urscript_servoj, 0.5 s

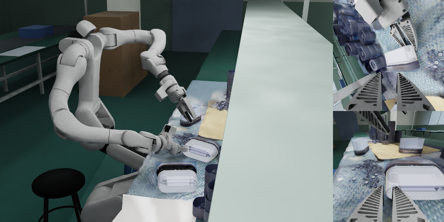R joints -95 -49 -9 -102 26 -10 46, 492 -120 33, 44 78 -45, 87 -49 0, 23. L joints -6 38 109 -138 17 57 -43, 524 -79 184, 59 -38 -71, -41 62 -67, 40. Camera 587 -1763 833, -10 93 -34, 99 11 0
servoj([-1.6498, -0.8479, -0.1486, -1.7756, 0.4565, -0.1827, 0.8013]) # right
rq_move(206) # right
servoj([-0.1081, 0.6634, 1.8964, -2.4072, 0.3007, 0.9868, -0.7465]) # left
rq_move(170) # left

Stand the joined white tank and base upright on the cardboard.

servoj([-1.6453, -0.8432, -0.1574, -1.7752, 0.4493, -0.1865, 0.7972]) # right
rq_move(202) # right
rq_move(171) # left
